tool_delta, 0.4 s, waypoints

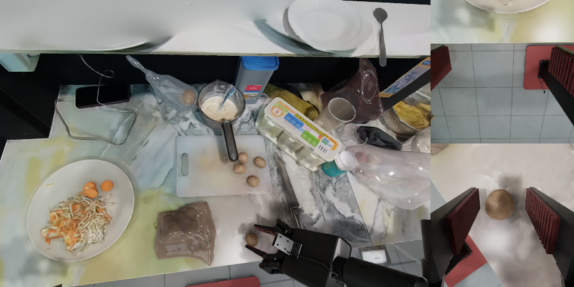R 166 571 -2, -37 91 21, 48 0 88, 46. L -278 475 -93, -1 100 -1, 100 1 8, 86. Camera 618, 10 91 41, 99 -11 0

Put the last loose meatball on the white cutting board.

R492499516501500500494 L500500500500500500500
